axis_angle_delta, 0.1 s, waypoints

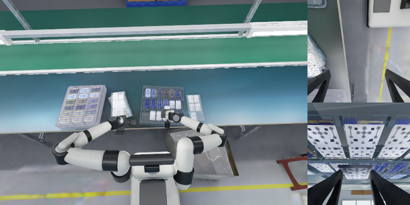R 458 -126 58, 55 -5 -83, 8 100 0, 43. L 300 215 153, -1 -2 -100, -100 1 1, 89. Camera -114 -9 1264, 48 -1 -87, -3 -100 -1

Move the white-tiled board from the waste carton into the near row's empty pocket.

right position: -0.7 4.0 -0.2; rotation: 0.73 0.54 0.43 0.5; gripper: 4.0
left position: -0.1 0.0 0.0; rotation: -0.69 -0.67 -0.28 0.3
